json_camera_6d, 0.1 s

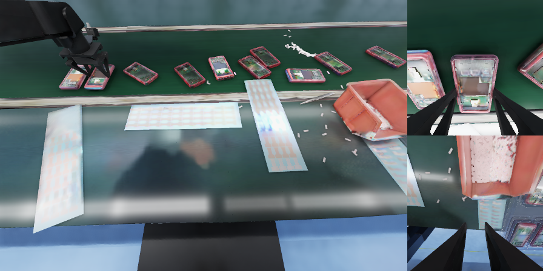R 434 -14 295, -1 49 87, 99 -11 7, 32. L -365 -214 535, 0 50 87, 100 3 -2, 61. Base. Camera 374, 0 -50 -87
{"right": {"position": [0.434, -0.014, 0.295], "rotation": [-0.134, -0.865, 0.483, 0.991, -0.113, 0.072], "gripper": 0.032}, "left": {"position": [-0.365, -0.214, 0.535], "rotation": [0.041, -0.867, 0.497, 0.999, 0.034, -0.023], "gripper": 0.061}, "base": [0.000, 0.000, 0.000]}

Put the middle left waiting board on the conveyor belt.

{"right": {"position": [0.438, -0.016, 0.292], "rotation": [-0.165, -0.865, 0.474, 0.986, -0.153, 0.065], "gripper": 0.032}, "left": {"position": [-0.366, -0.217, 0.540], "rotation": [0.014, -0.877, 0.480, 1.000, 0.008, -0.014], "gripper": 0.021}, "base": [0.000, 0.000, 0.000]}
